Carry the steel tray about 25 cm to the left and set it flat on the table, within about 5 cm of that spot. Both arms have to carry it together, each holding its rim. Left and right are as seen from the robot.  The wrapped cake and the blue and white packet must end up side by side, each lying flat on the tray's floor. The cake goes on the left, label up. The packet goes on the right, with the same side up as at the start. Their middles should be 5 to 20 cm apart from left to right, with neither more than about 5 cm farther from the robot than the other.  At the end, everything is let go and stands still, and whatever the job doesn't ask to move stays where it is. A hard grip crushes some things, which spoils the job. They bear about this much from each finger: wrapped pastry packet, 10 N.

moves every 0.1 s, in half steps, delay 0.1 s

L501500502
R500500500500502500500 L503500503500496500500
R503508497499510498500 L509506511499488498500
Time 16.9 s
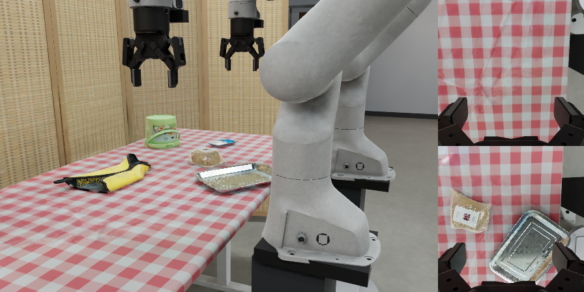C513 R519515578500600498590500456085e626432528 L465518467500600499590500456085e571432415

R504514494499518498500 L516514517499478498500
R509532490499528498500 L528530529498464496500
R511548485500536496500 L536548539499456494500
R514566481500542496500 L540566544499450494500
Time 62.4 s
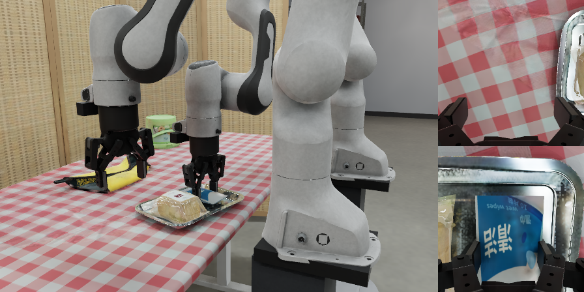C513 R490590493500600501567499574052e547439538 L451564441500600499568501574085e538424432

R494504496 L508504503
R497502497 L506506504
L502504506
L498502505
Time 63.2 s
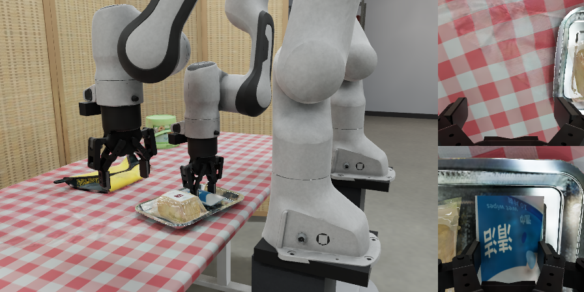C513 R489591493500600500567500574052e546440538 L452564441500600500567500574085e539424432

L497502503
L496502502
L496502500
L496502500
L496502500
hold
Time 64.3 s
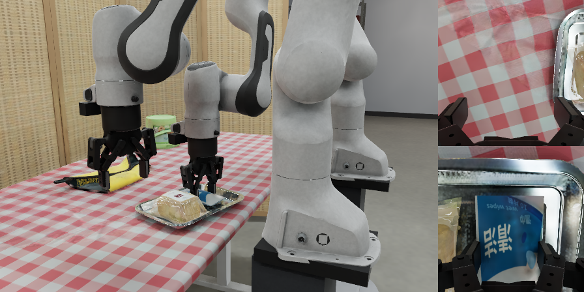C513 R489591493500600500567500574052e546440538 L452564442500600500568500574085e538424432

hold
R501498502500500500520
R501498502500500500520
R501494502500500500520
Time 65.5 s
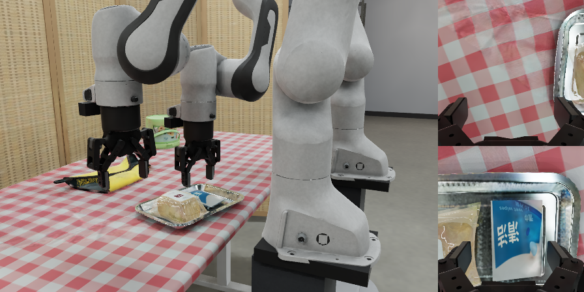C513 R486579494498600499568502573079e554435540 L452564442500600500568500574085e538424432

R471420621502496495500
R474424611502496495500
R478426596500494496500
R490444559500494496500
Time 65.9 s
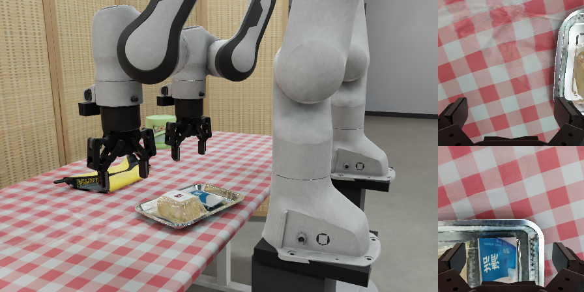C513 R479568511498600500569501572085e563430542 L452564442500600500568500574085e538424432

R498458531498494494500
R506476508498494494500
R510488498498494494500
R508494494498494494500
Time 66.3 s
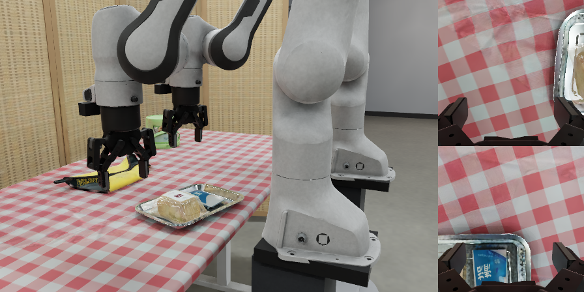C513 R477562517497600501569501572085e568428541 L452564442500600500568500574085e538424432

R509496496497494493500
R510496498497494493500
R508496499497496493500
R506496498498496496500
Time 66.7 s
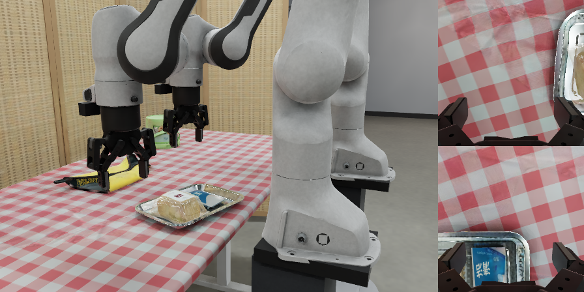C513 R478562517499600501568500573085e568428541 L452564442500600500568500574085e538424432

R501494497
R501496497
hold
hold
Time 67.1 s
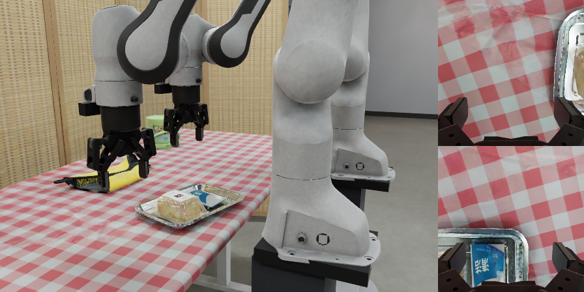C513 R478561517500600500567500574085e569428541 L452564442500600500568500574085e538424432

hold
hold
hold
hold
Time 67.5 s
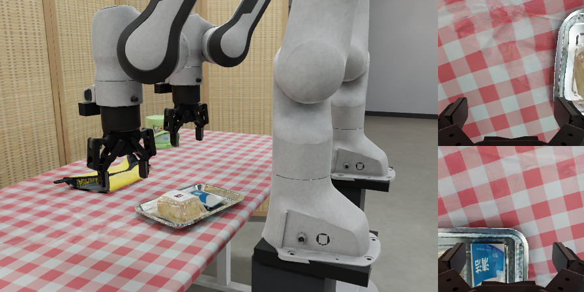C513 R478561517500600500567500574085e569428541 L452564442500600500568500574085e538424432

hold
hold
hold
hold
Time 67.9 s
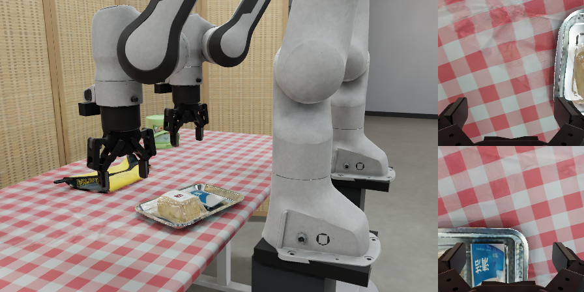C513 R478561517500600500567500574085e569428541 L452564442500600500568500574085e538424432

hold
hold
hold
hold
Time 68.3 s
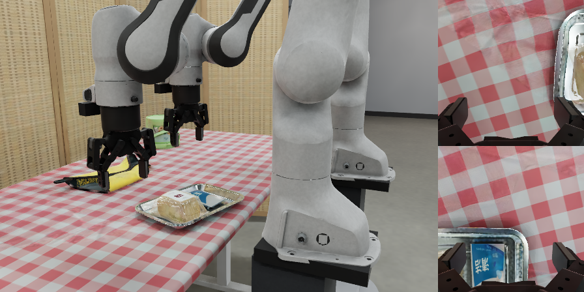C513 R478561517500600500567500574085e569428541 L452564442500600500568500574085e538424432

done
